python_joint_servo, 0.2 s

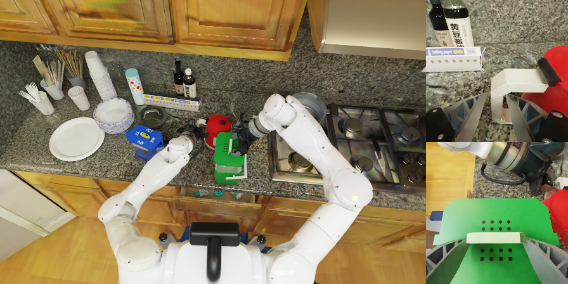R joints 23 -46 -9 -81 48 40 74, 476 -64 210, 5 51 -86, 100 -9 1, 64. L joints 41 -56 -40 -94 -77 38 42, 671 90 90, 85 -18 -49, -21 -98 0, 25. Camera -104 6 1113, 55 1 -83, 3 -100 1
right.servo_j([0.397, -0.810, -0.153, -1.407, 0.838, 0.702, 1.300])
right.gripper.move(0.064)
left.servo_j([0.715, -0.971, -0.702, -1.649, -1.348, 0.659, 0.733])
left.gripper.move(0.025)

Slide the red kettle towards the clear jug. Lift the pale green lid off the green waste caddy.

right.servo_j([0.432, -0.813, -0.140, -1.370, 0.848, 0.788, 1.275])
right.gripper.move(0.023)
left.gripper.move(0.026)
